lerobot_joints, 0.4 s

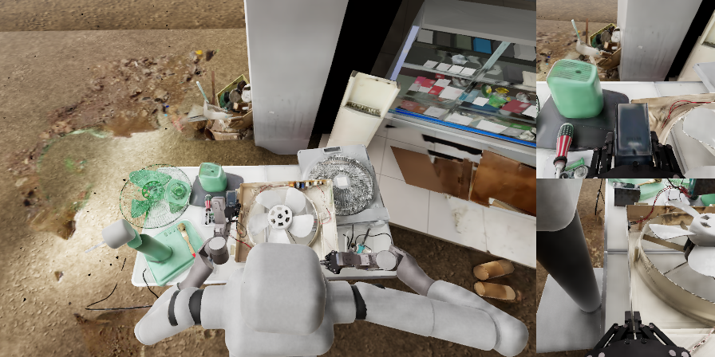R joints 56 109 -108 -127 24 -23 35, 151 -205 126, 8 78 -62, 100 -5 6, 3. L joints 15 38 26 -136 -49 28 46, 407 175 174, 89 -11 -45, -7 -99 11, 51. Camera -6 28 1195, 46 -2 -89, -3 -100 0
{"right_j1.pos": 56.0, "right_j2.pos": 109.3, "right_j3.pos": -108.4, "right_j4.pos": -127.3, "right_j5.pos": 24.3, "right_j6.pos": -23.0, "right_j7.pos": 34.8, "right_grip.pos": 4, "left_j1.pos": 15.5, "left_j2.pos": 38.2, "left_j3.pos": 25.8, "left_j4.pos": -135.6, "left_j5.pos": -49.1, "left_j6.pos": 27.6, "left_j7.pos": 46.2, "left_grip.pos": 72}

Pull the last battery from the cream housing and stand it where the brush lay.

{"right_j1.pos": 56.0, "right_j2.pos": 109.3, "right_j3.pos": -108.4, "right_j4.pos": -127.3, "right_j5.pos": 24.3, "right_j6.pos": -23.0, "right_j7.pos": 34.8, "right_grip.pos": 0, "left_j1.pos": 35.2, "left_j2.pos": 48.6, "left_j3.pos": 28.0, "left_j4.pos": -135.7, "left_j5.pos": -29.7, "left_j6.pos": 0.1, "left_j7.pos": 43.9, "left_grip.pos": 46}
